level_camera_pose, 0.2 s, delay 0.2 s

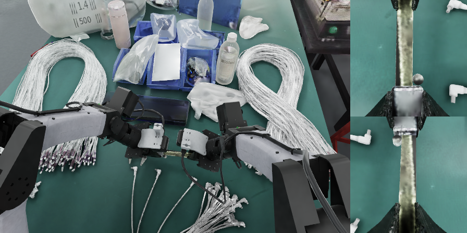R 49 664 378, -55 79 28, 19 -21 96, 16. L -51 670 396, 64 77 4, -19 21 -96, 28. Camera 716, 0 79 62, 100 0 0
R512666345445579528519479596016 L487668349564577504481521404028

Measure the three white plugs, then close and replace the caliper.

R512670341440575529519478596000 L486671345559581504480520404000
